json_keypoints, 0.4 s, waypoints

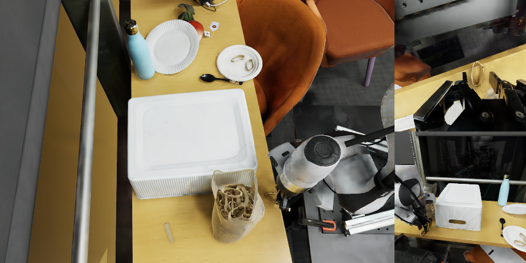R 419 62 36, 5 0 -100, 18 98 1, 45. Camera 640 332 985, 4 -44 -90, -100 -6 -1
{"arm": {"points": [413.4, 61.8, 155.8, 413.0, 30.3, 35.5, 425.0, 94.5, 36.3]}}

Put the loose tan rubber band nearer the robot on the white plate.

{"arm": {"points": [420.2, 65.0, 134.5, 419.8, 33.1, 14.4, 431.5, 96.6, 14.8]}}
